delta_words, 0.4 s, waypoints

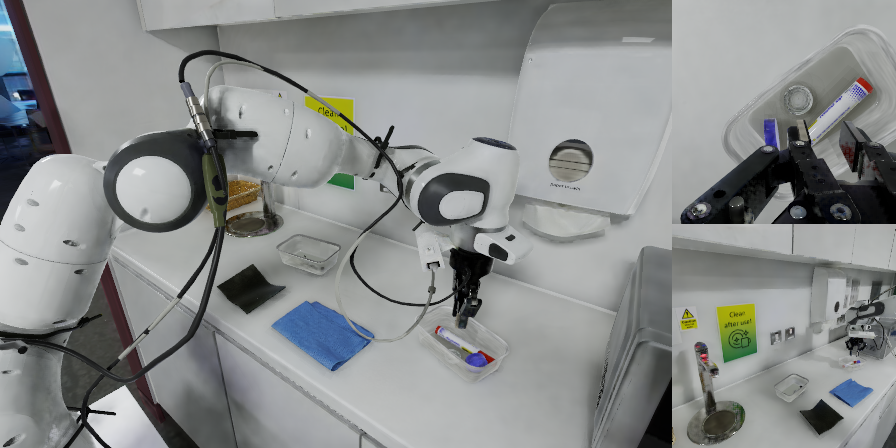R 229 480 581, -4 100 1, 11 0 99, 30. Camera 574, -1 43 90, 100 2 0

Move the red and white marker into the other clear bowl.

R left 5 down 2 away 26 tipaway 3 cw 33 tipright 3 open 1
